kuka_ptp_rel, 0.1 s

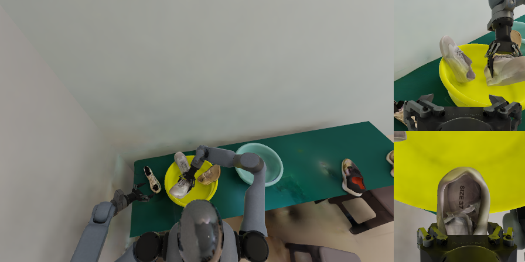R joints -142 -78 88 75 -115 -23 69, 333 128 193, -63 49 -60, -58 -81 -6, 79. L joints 143 -37 -105 -126 -61 24 44, 321 325 257, 60 -55 -58, -63 -77 9, 103. Camera -41 -4 1304, 62 2 -78, 1 -100 -3

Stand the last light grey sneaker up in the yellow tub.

R: PTP_REL {A1 -1.00, A2 -0.06, A3 0.23, A4 -0.37, A5 -0.03, A6 -0.36, A7 0.05}
R: GRIP(39.9)
L: GRIP(102.7)
